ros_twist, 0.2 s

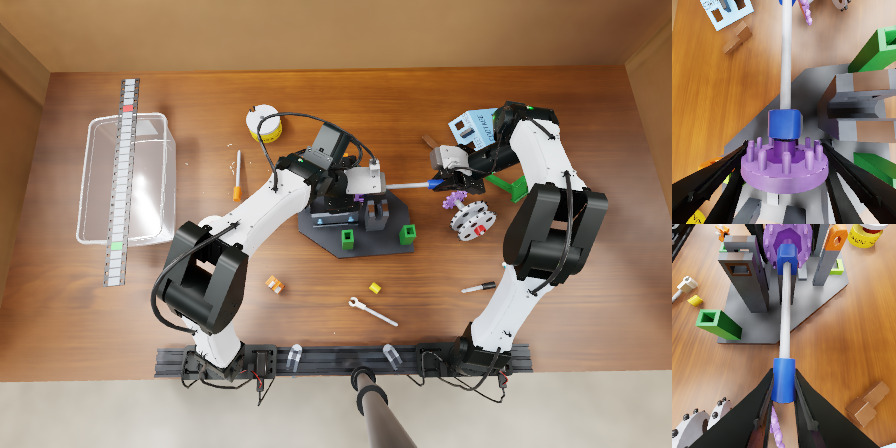R 374 -212 101, -7 65 -76, 100 7 -3, 20. L 364 -25 100, 22 -48 -85, -97 -6 -22, 72. Camera 29 18 894, 30 0 -95, -1 -100 -1

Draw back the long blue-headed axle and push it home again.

right_twist: {linear: {x: 0.001, y: 0.002, z: -0.002}, angular: {x: 0.00, y: 0.00, z: 0.00}}
right_gripper: {position: 0.015}
left_twist: {linear: {x: 0.000, y: 0.000, z: 0.000}, angular: {x: 0.00, y: 0.00, z: 0.00}}
left_gripper: {position: 0.031}
